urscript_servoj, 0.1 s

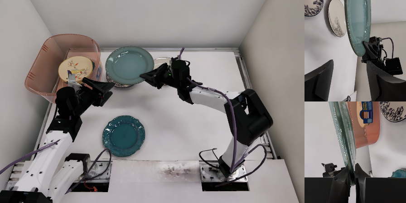R joints 33 102 61 25 -21 86, 382 53 217, 57 78 -26, -16 -21 -96, 5. L joints -5 48 28 4 23 -70, 300 196 235, 87 -41 -26, 12 -35 93, 56. Camera -109 11 854, 49 0 -87, 0 -100 0
servoj([0.5727, 1.7829, 1.0656, 0.4445, -0.3590, 1.4943]) # right
rq_move(240) # right
servoj([-0.0835, 0.8412, 0.4937, 0.0738, 0.3979, -1.2150]) # left
rq_move(91) # left

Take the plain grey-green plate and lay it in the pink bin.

servoj([0.5724, 1.7810, 1.0628, 0.4322, -0.3586, 1.4948]) # right
rq_move(255) # right
servoj([-0.1393, 0.9509, 0.4892, 0.2150, 0.3385, -1.2893]) # left
rq_move(88) # left
